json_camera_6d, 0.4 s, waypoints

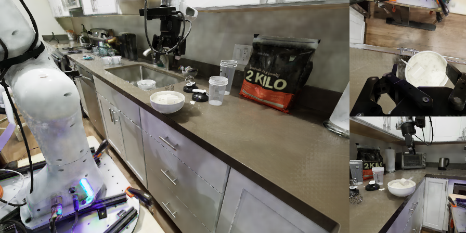R -36 -197 651, -15 94 31, -75 -31 58, 88. Camera 380, 1 -87 -49
{"arm": {"position": [-0.036, -0.197, 0.651], "rotation": [-0.640, 0.145, -0.755, -0.753, -0.313, 0.579], "gripper": 0.088}}

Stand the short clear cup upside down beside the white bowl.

{"arm": {"position": [-0.005, -0.185, 0.668], "rotation": [-0.608, 0.284, -0.742, -0.781, -0.386, 0.492], "gripper": 0.088}}
